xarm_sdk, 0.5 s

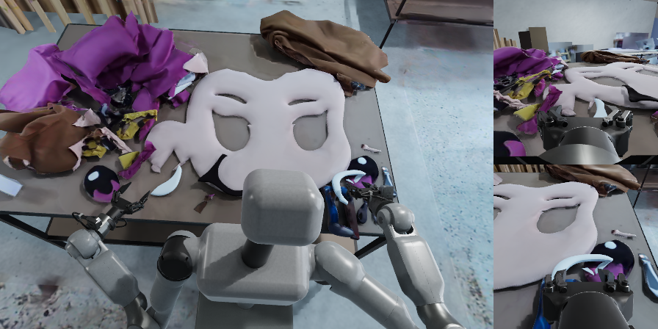R 365 -411 112, 72 10 -69, 14 -99 -1, 66. L 289 457 119, 90 -36 -25, -37 -93 2, 89. Camera -178 27 1196, 49 1 -87, 5 -100 2
right.set_servo_cartesian([365.4, -411.1, 112.4, -179.2, -46.6, 7.2])
right.set_gripper_position(623)
left.set_servo_cartesian([288.9, 456.9, 118.9, 176.2, -75.3, -18.2])
left.set_gripper_position(850)

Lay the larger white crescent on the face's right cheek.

right.set_servo_cartesian([374.4, -370.4, 97.1, -179.8, -46.3, 6.5])
right.set_gripper_position(622)
